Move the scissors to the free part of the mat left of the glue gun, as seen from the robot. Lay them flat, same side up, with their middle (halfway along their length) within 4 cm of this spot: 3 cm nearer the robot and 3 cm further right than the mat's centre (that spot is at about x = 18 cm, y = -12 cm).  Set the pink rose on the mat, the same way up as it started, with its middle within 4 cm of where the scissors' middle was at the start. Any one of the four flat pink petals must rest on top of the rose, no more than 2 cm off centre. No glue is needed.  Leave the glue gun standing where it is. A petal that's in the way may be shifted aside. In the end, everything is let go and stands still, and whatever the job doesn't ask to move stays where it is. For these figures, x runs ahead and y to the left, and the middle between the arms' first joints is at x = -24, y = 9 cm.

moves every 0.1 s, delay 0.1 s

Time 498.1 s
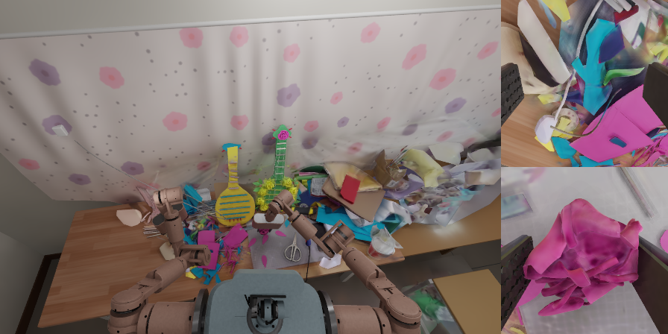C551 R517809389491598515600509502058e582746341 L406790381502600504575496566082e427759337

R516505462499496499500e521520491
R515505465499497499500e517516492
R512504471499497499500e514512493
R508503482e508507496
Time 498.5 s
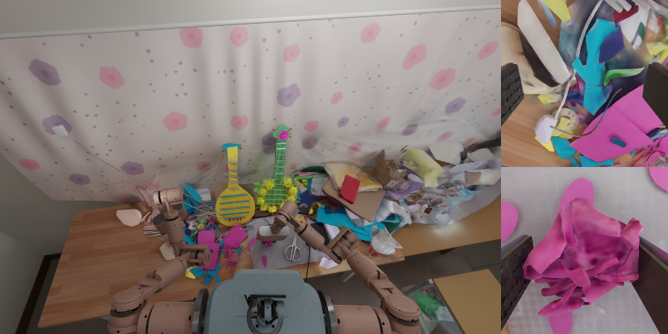C551 R522811375491599514599509506058e590754337 L406790381502600504575496566082e427759337

R503501493e503503498
R501501498
hold
hold
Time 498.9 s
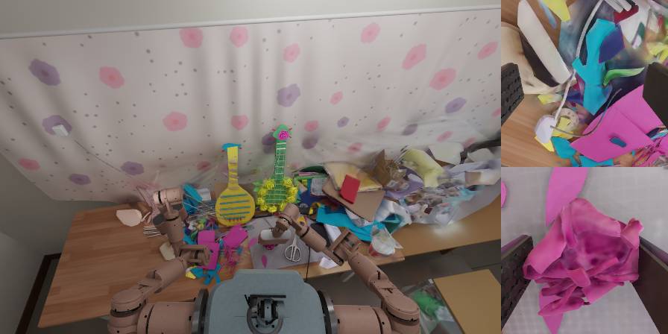C551 R524811371491599513599508507058e592756336 L406790381502600504575496566082e427759337

hold
R500506499
R500512499
R500512499
R500509499
R501508500
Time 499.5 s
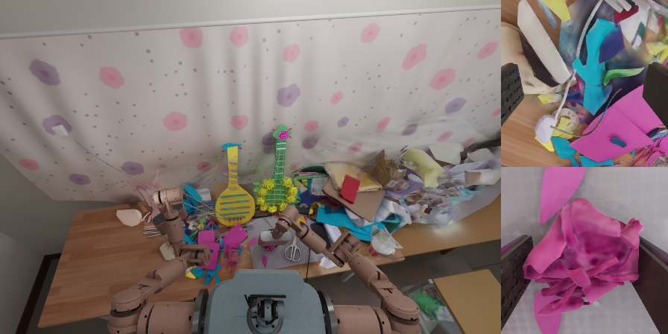C551 R524815371491599513599508508058e592757335 L406790381502600504575496566082e427759337

R500505500500499500519
R500502500500500500519
R500500500500500500507
hold
